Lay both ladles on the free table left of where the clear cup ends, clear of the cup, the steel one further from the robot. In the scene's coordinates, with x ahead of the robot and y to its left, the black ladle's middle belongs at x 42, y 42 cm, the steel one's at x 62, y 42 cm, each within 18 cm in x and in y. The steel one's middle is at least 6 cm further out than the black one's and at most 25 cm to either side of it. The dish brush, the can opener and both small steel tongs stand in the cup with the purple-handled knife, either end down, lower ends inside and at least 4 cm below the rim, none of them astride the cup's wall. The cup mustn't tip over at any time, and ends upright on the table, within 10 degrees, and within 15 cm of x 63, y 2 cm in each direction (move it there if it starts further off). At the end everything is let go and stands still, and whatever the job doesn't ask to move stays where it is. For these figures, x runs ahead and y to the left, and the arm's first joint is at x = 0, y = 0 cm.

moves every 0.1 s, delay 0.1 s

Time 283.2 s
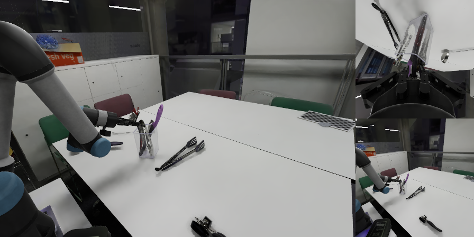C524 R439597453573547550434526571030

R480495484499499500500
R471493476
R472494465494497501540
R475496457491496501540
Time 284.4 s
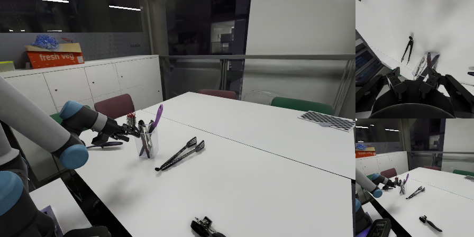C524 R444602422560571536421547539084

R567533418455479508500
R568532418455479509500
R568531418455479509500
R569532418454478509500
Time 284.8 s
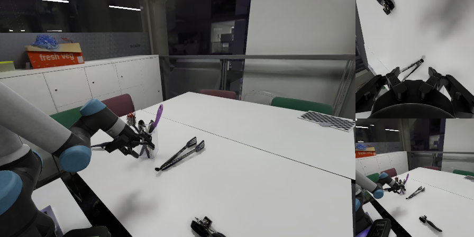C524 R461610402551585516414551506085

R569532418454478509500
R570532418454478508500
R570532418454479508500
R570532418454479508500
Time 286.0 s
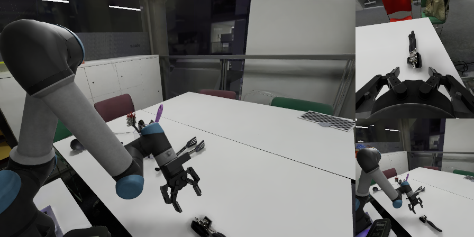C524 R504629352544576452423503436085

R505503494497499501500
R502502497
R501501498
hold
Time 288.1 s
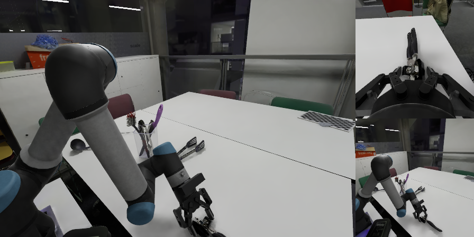C524 R513643342543574449425499434069

R500499501500500499460
R500499501500500499460
R500499501500500500460
hold
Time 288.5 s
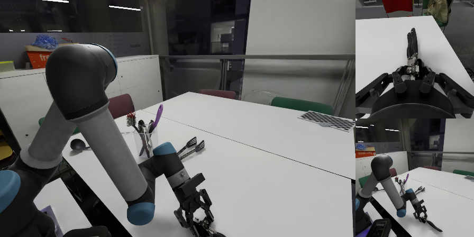C524 R514643341544574449425499434063

R500493501
R500486501
R498470504503500500490
R496455508505501501490
R488442520512503505490
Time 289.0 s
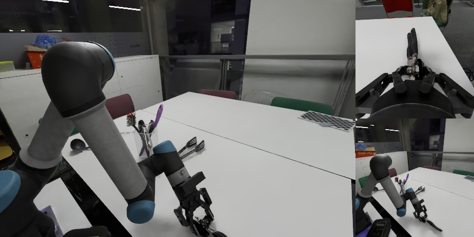C524 R513640342543575449425499434063

R481433531518504508490
R471428546526507512490
R464426558533508515490
R458424567537510517490
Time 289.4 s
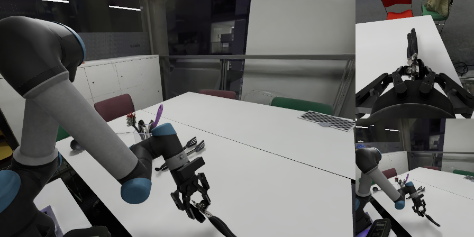C524 R510626348537583459423503437063

R455423572540511519490
R454423575540511519490
R453422576540511519490
R453423577539510518490
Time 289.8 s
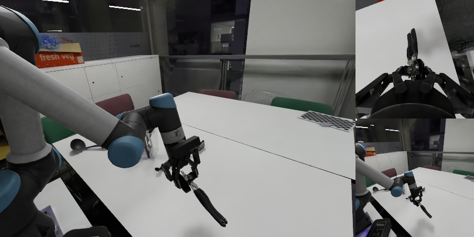C524 R500609365520597486417510446063

R453423577537510518490
R453424578535510517490
R454425578533509516490
R454426579531509515490
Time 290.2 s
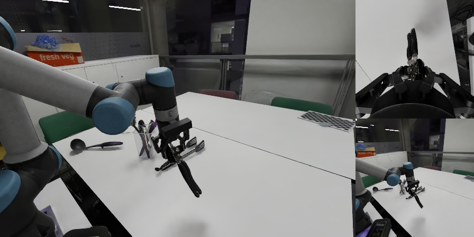C524 R489592383505599516411512456063

R453427580530508514490
R453428580528507513490
R453429580527507512490
R453429580526507512490
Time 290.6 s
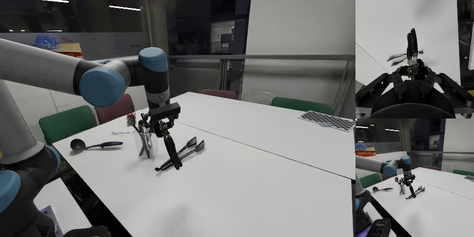C524 R478575402495592540407510466063

R452429580526507512490
R452430580526506512490
R452430580526506512490
R455442575529507513490
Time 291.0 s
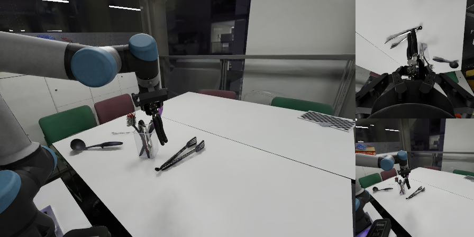C524 R468559421490580559404507473063

R457454571532508515490
R466472556530507514490
R473486543528506513490
R481493527520504509490
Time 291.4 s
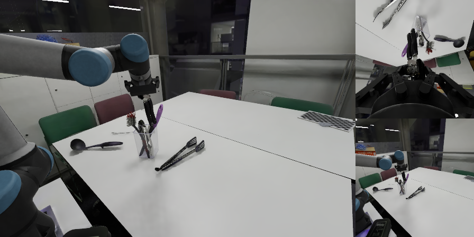C524 R458548438486562577402502481063

R488497516513503506490
R492499508507501503490
R495499504503501502490
R497500502
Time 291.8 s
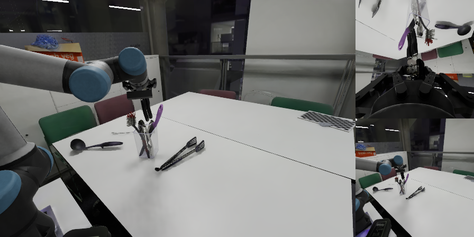C524 R455547443485550585401498484063

R498500501
R498499501
hold
hold
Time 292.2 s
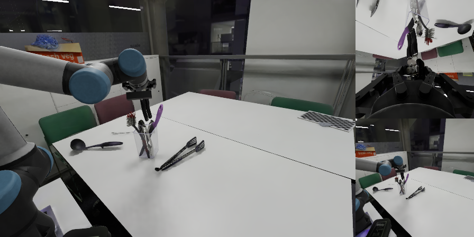C524 R455547444485549586401497484063

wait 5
R500501503500502500490
R500501506500505501490
R499504512499510502490
R498508517498515504490
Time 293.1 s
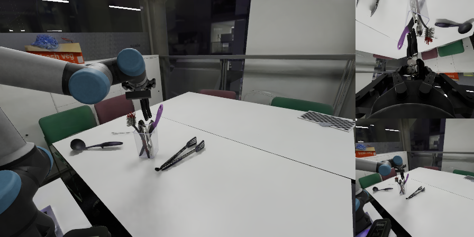C524 R454547444486549586401497486063

R497517517498514504490
R498524515498513504490
R498533511499509503490
R499539507499505502490
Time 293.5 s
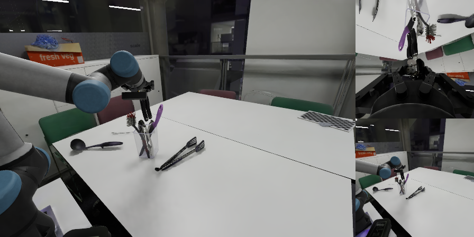C524 R454550448494550586400495497063

R499543505
R499545504
R500547504
R500548505
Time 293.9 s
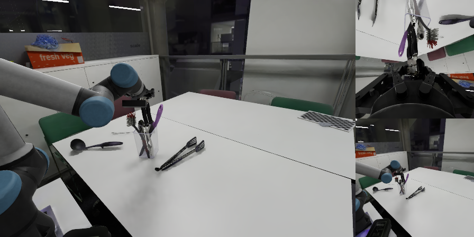C524 R454559450497551586400494500063

R500549505
R500549506
R500550506
R500550506
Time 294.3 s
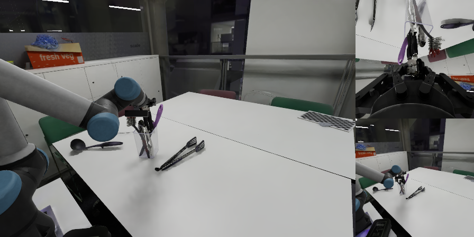C524 R454570451497551586400494500063

R499549506
R499549506
R499547505
R499545505
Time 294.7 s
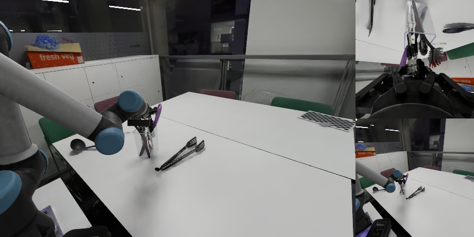C524 R454582452497551586400494500063

R499541505
R499538504
R499532504
R499527503
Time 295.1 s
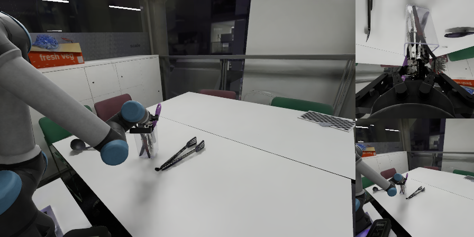C524 R454591453497551586400494500063

R499520502
R499515501
R499510501
R500507500
